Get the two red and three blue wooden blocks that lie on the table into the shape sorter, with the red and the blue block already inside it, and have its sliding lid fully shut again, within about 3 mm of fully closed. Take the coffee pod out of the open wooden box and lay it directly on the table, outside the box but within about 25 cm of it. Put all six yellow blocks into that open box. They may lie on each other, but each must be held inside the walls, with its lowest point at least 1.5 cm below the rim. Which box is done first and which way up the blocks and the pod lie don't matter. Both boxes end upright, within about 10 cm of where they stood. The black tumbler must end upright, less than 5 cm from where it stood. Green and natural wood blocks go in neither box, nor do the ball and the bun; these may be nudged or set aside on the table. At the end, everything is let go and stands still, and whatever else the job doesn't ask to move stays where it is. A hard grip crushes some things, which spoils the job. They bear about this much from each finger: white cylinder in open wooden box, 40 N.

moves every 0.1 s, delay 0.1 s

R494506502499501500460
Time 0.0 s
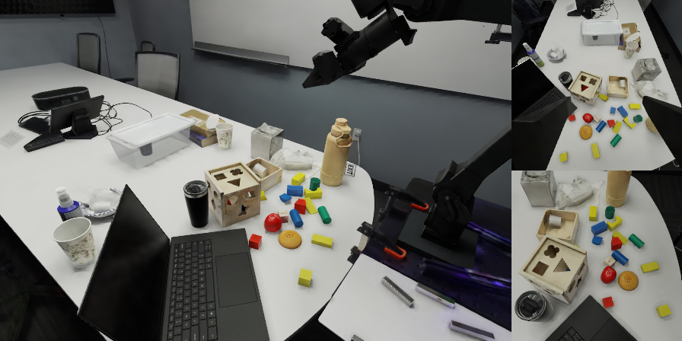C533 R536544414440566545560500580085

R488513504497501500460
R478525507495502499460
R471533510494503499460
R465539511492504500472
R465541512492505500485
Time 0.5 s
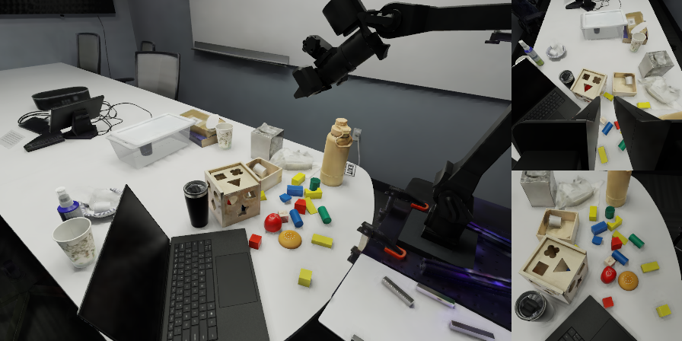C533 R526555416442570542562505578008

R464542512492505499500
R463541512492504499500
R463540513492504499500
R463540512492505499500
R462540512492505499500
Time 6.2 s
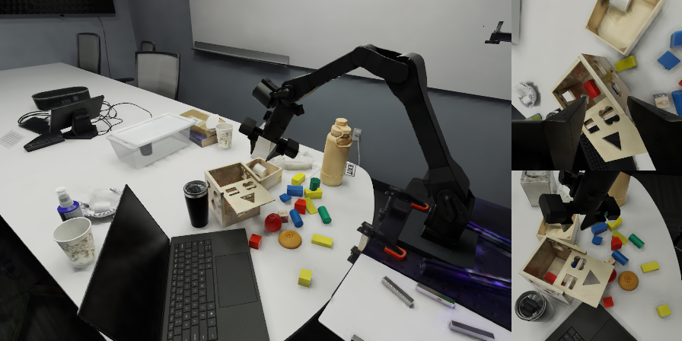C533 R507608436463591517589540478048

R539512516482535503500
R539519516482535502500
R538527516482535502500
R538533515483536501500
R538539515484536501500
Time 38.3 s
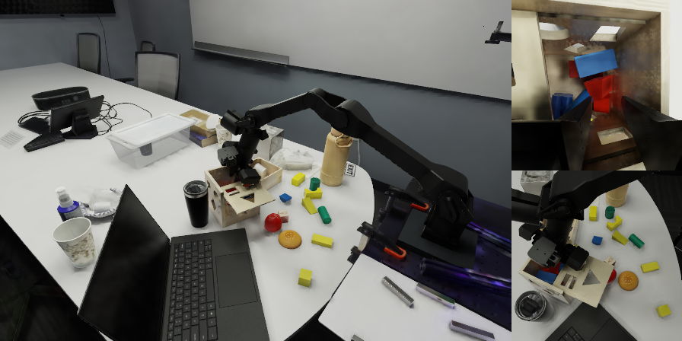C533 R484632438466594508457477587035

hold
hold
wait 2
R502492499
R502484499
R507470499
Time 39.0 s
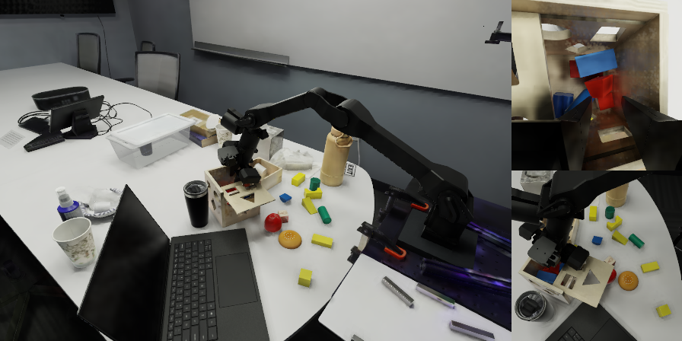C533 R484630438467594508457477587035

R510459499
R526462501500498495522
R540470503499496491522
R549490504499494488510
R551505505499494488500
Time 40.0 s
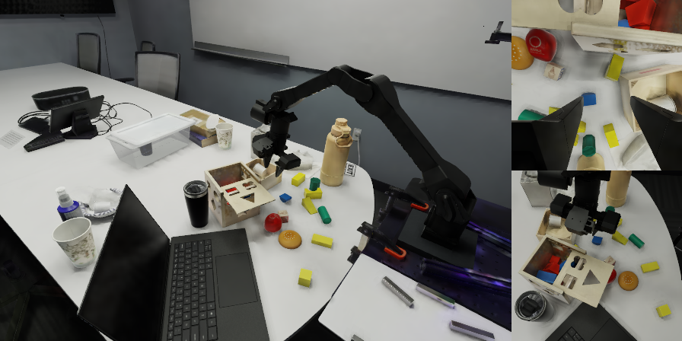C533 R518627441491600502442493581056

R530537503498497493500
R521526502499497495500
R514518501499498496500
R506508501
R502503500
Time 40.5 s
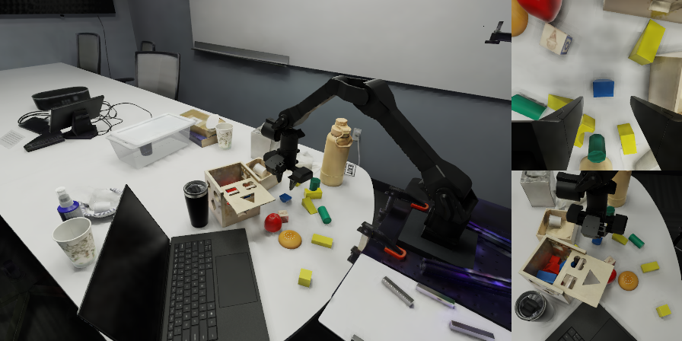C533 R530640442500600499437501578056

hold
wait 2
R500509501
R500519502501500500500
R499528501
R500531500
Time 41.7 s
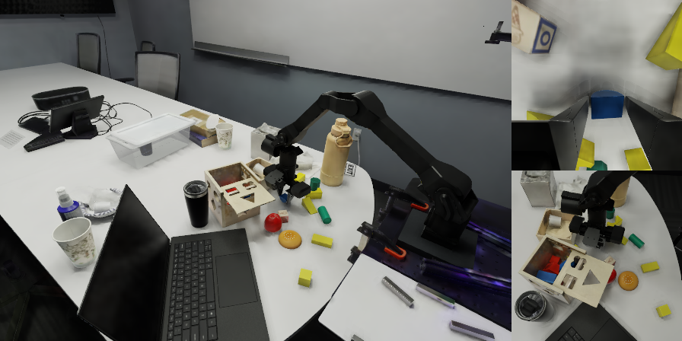C533 R530655443500600500437500578038

R500500500500500500495
R499500500501500500495
R500501499500500500495
R500500500500500500505
hold
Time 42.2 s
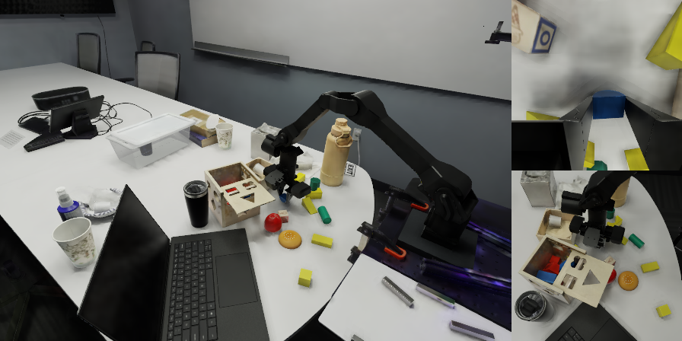C533 R530655443500600500437500578033

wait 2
R500490500
R500480500
R498465498501503500500
R496456496501507501500
R488451489504520503500
R481452483506531506500
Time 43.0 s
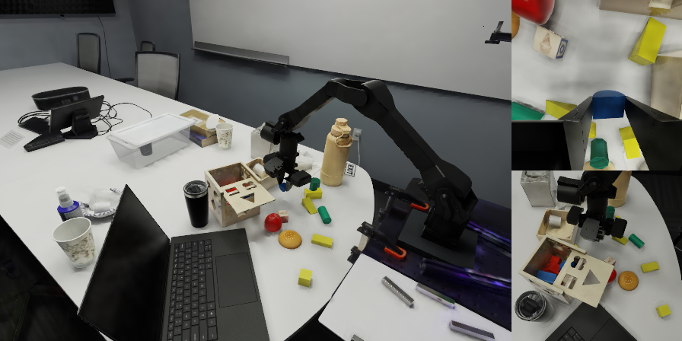C533 R528640442498600502444498583033

R476456481507537508500
R474459483506538509500
R468464488506538511500
R463469491506538512500
R456475498505537514500
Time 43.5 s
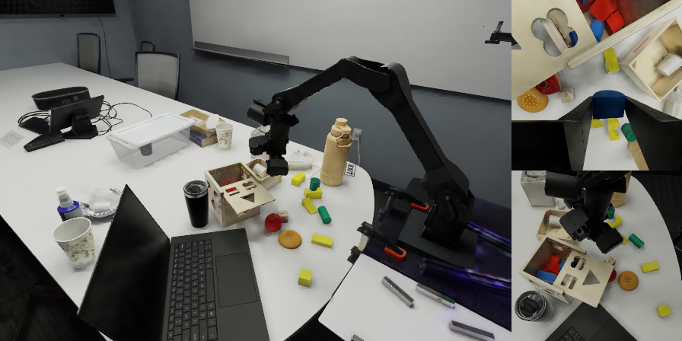C533 R515620434490598517504483599033

R451480502504536515500
R447490506503536516500
R444496509503535517500
R455518509502527513500
R467537508500519509500
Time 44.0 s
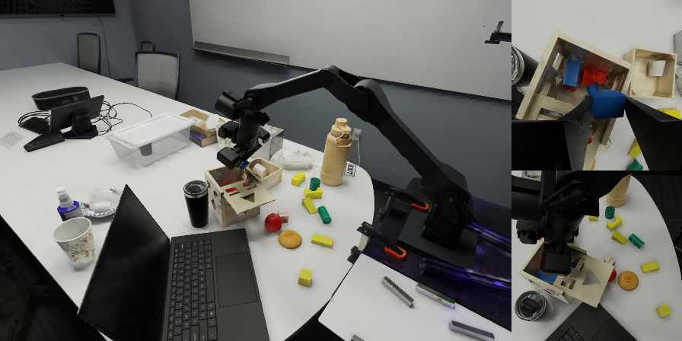C533 R491614435482593532560485578033

R484542506499509503500
R494535504499503500500
R498523503
R499517502
R500508501500500500514
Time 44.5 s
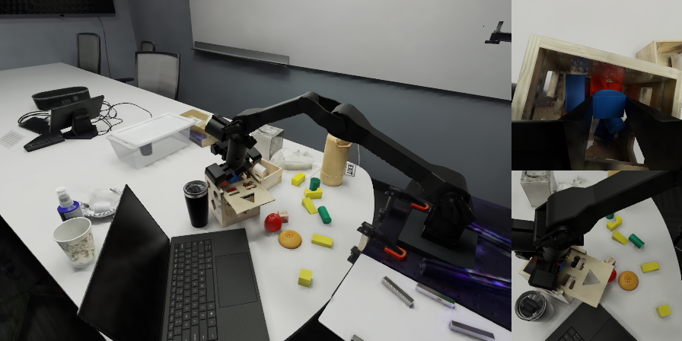C533 R483631437482592535573489567033

R500503500500500500512
R500501500500500499507
hold
hold
hold
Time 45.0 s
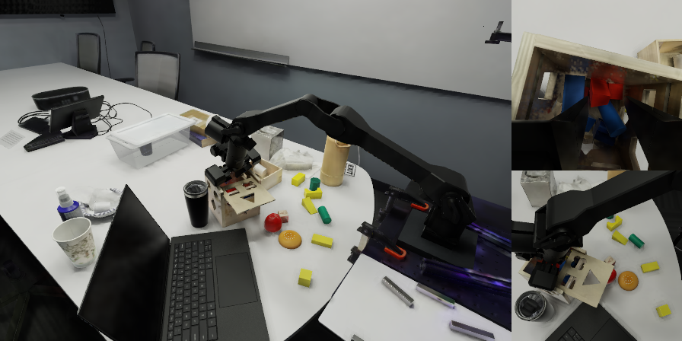C533 R483632437482592535573489567042

hold
hold
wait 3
R501493499
R502487497
R502476490498501501500
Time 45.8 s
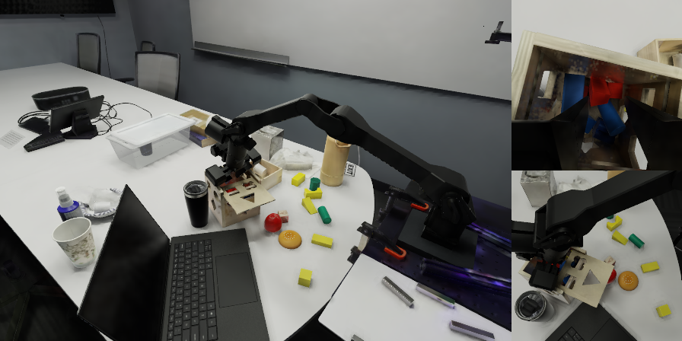C533 R483631437482592535573489567042

R503470484496502502500
R503473470490506504460
R502480458484510506460
R502486455482511506472
R502488459484510505494
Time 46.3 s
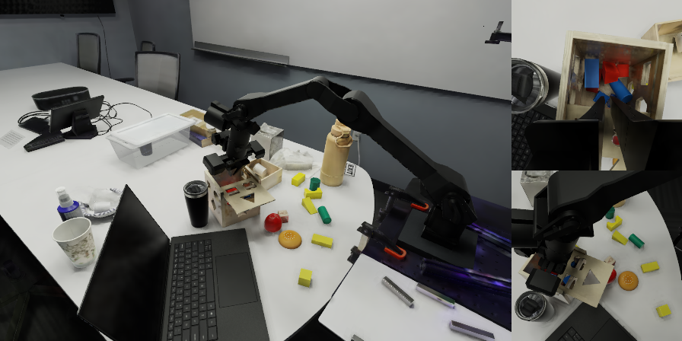C533 R484619424480595522580503560003

R501491471489507503500
R501494480492505502500
R501498490496502501500
R501499497
hold
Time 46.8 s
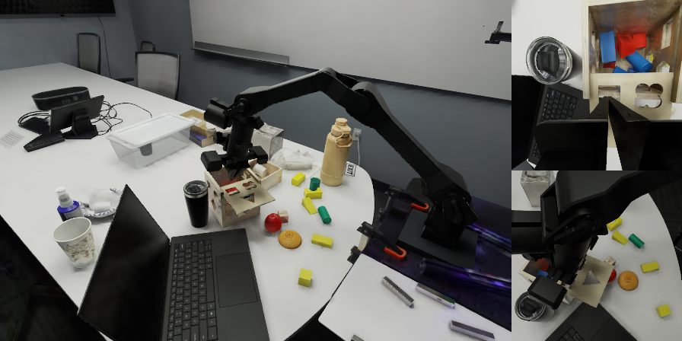C533 R485615413478597510585514551000

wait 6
R500507500
R500514501
R499519501
R500522501
R500519500
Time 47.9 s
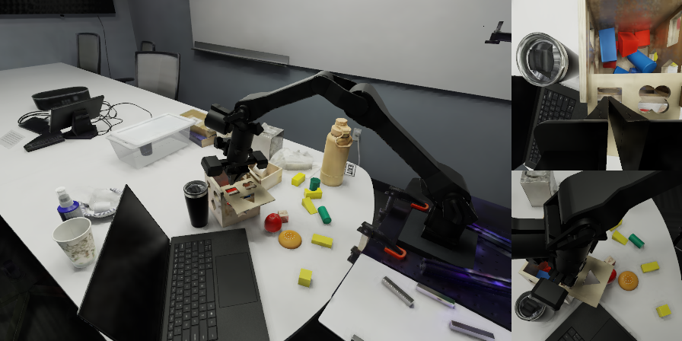C533 R485620413478597510585514551000

R500515500
R495508508
R492505515
R488502522502500503500
R485503526504500506500
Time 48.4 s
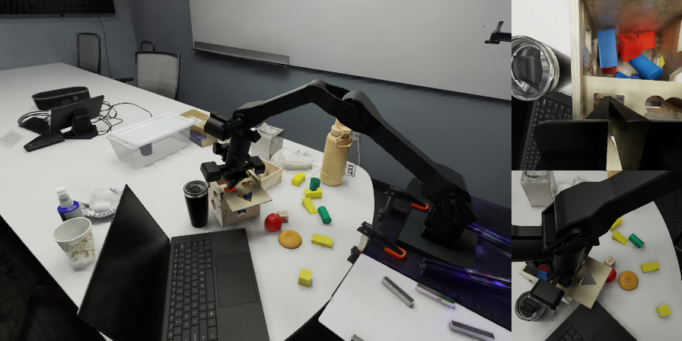C533 R483626417477597511585514551000

R483502529506500509500
R482498531508501511500
R483498528508501511500
R485499526507500510500
R489500519505500507500
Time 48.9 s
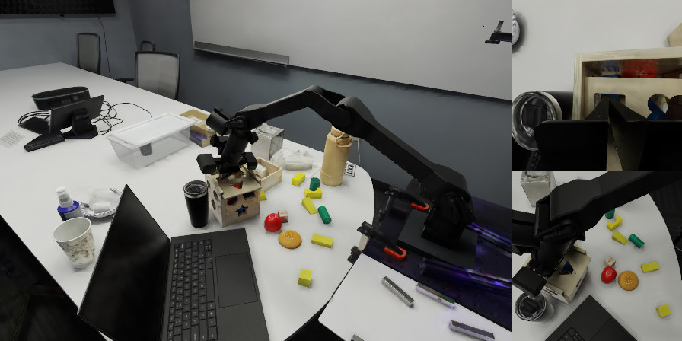C533 R474626431462590521582523552000

R492500514503500506500
R496499507502500503500
R499500502
hold
hold
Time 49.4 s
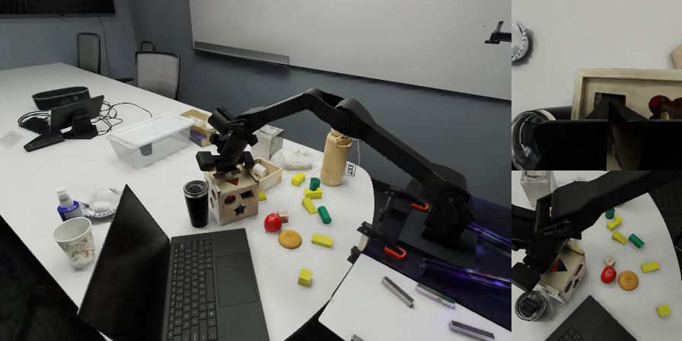C533 R471626435456587524581526553000

hold
hold
R502490499
R504480497
R516474512504496501540
R526474527507493501540
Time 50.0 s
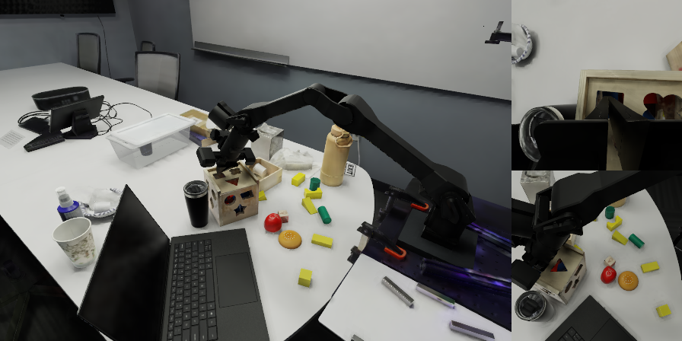C533 R473621435456586525580526554004

R535476541510492501540
R536478543511491501540
R537488545512491501524
R538497547512490500513
R537511546511491500500
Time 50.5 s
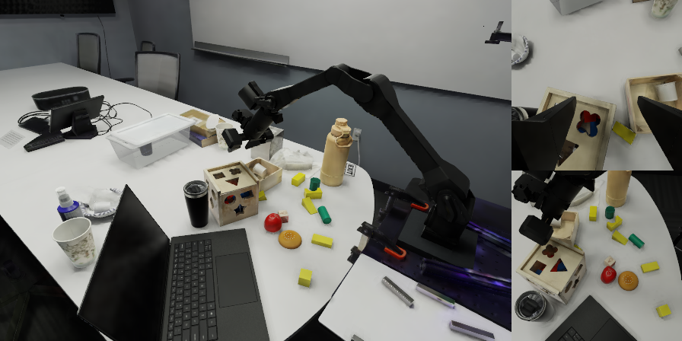C533 R489612456449580532570517569073

R536519544511491500500
R533529541511492500500
R532534540511493500500
R528538534509494500500
R524539529508494500500
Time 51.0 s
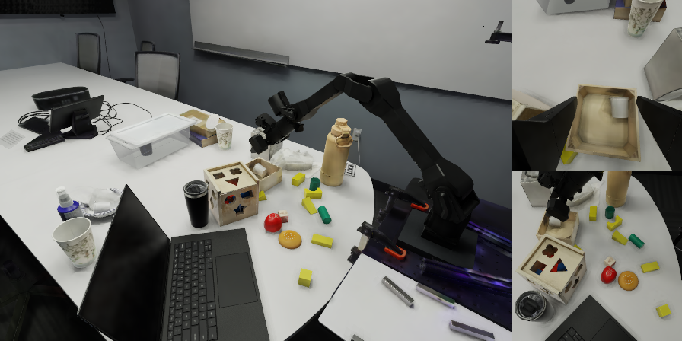C533 R506624478443573539559504580071

R512532516504496500500
R504525506
R499513500
R499505500
hold
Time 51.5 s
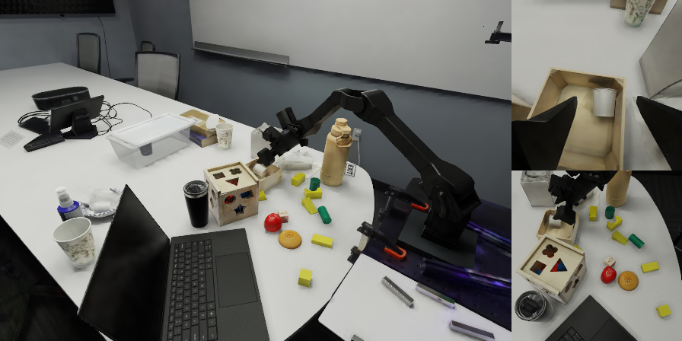C533 R510636483441571539555500583071

hold
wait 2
R502506498497503497500
R503511496494505493500
R502521496492507489500
R500528498491508488500
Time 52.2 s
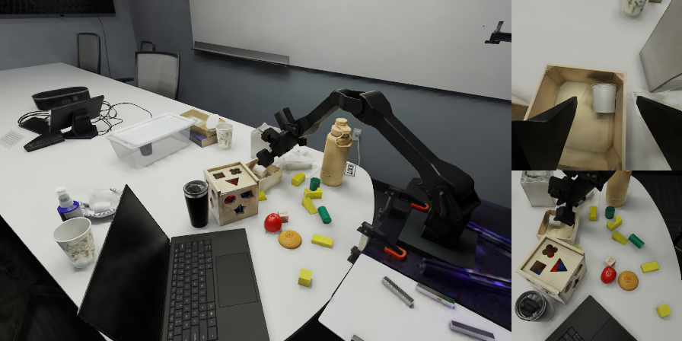C533 R511639482448576538559500581071

R496527502493505492500
R493521505497503496500
R494514506
R494510504
R497505502500500500495
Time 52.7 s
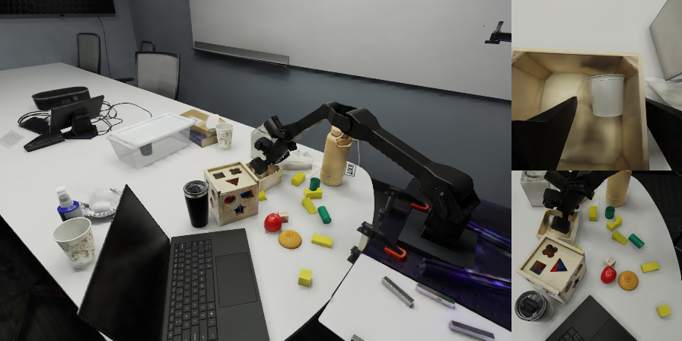C533 R509650483459584535564500577071

R499501501500500500495
R500500501500500500492
R500501500499500500492
R500501499499500500492
R499500499500499500492
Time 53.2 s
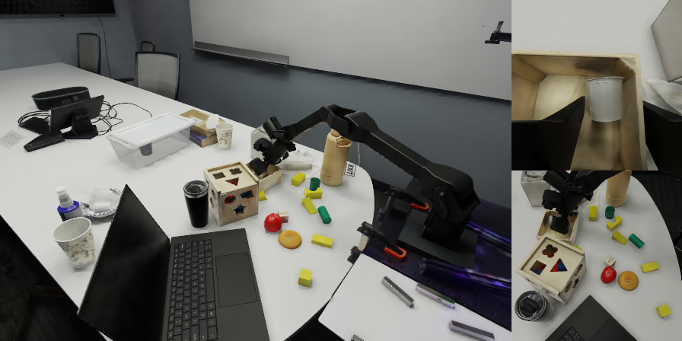C533 R509651484459584535564500577053

R500500500500500500492
R500500500500500500492
R500499500500500500492
R500500500500500500495
R500500500500500500492
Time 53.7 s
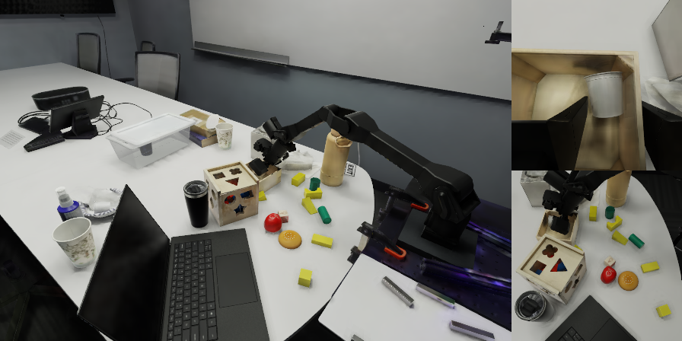C533 R509651484459584535564500577044

R500500500500500500492
R500500500500500500495
R500500500500500500495
R500500500500500500506
hold
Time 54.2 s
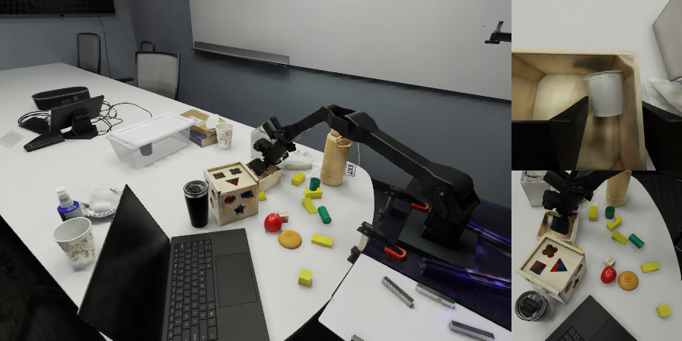C533 R509651483459584535564500577043

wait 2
R500490500
R501480500
R501465498500501500500
R502455497500502500500
R514461484498513499500
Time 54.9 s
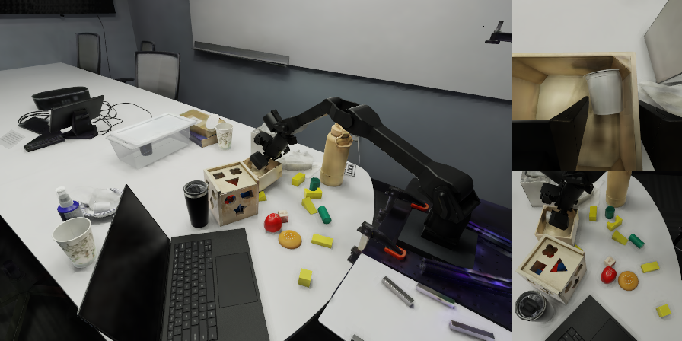C533 R509642483459584535565500576043

R524470471497523499500
R533488459497532499500
R537498455498536500496
R538510455500537501494
R537517456502535501500
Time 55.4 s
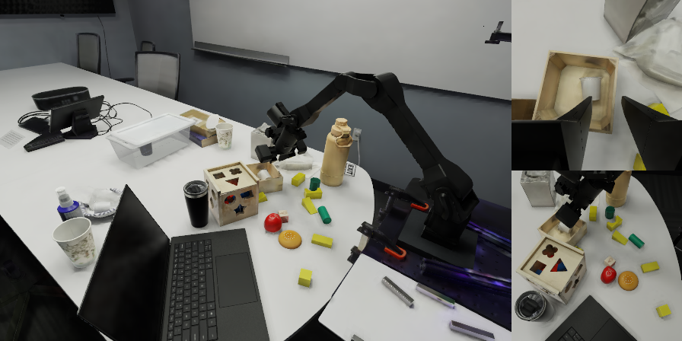C533 R523632467480586547592500539031

R525532470503524501505
R515543483502514501500
R506538494501504500500
R502529498
R500500500500500500500
